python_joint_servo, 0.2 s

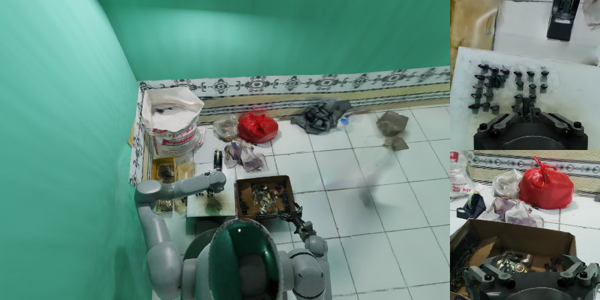R joints -106 76 55 116 9 -13 -32, 315 -324 255, 80 24 -55, 29 -96 2, 97. L joints -7 -64 76 -85 -146 9 -69, 439 107 167, 10 15 -98, 17 -98 -14, 10. Camera 46 35 1534, 44 -2 -90, -4 -100 0
right.servo_j([-1.856, 1.327, 0.964, 2.019, 0.157, -0.234, -0.565])
right.gripper.move(0.097)
left.servo_j([-0.116, -1.108, 1.318, -1.477, -2.555, 0.154, -1.203])
left.gripper.move(0.010)

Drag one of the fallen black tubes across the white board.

left.servo_j([-0.087, -1.142, 1.278, -1.449, -2.593, 0.027, -1.229])
left.gripper.move(0.007)
